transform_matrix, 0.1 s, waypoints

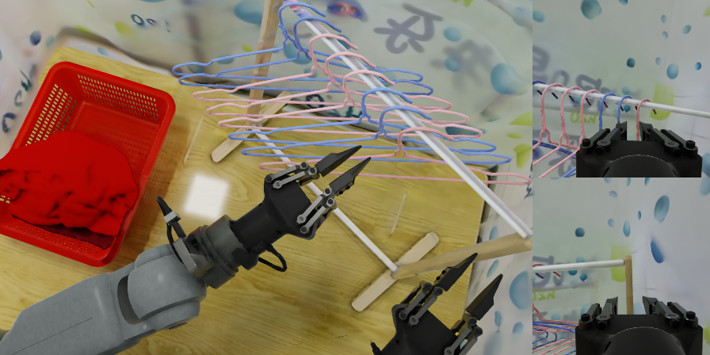R 436 -338 385, 91 -38 17, -38 -93 -4, 37. L 510 -154 410, 80 -56 21, -59 -79 15, 19. Camera 309 -111 967, 24 9 -97, 35 -94 0
right matrix: -0.178 -0.375 0.910 0.436 0.024 -0.926 -0.377 -0.338 0.984 -0.045 0.174 0.385; gripper: 0.037
left matrix: -0.084 -0.595 0.799 0.510 0.248 -0.790 -0.562 -0.154 0.965 0.151 0.214 0.410; gripper: 0.019

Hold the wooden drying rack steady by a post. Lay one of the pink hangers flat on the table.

right matrix: -0.177 -0.374 0.910 0.436 0.026 -0.926 -0.375 -0.337 0.984 -0.043 0.174 0.384; gripper: 0.036
left matrix: -0.092 -0.602 0.793 0.516 0.246 -0.786 -0.567 -0.168 0.965 0.143 0.221 0.408; gripper: 0.018
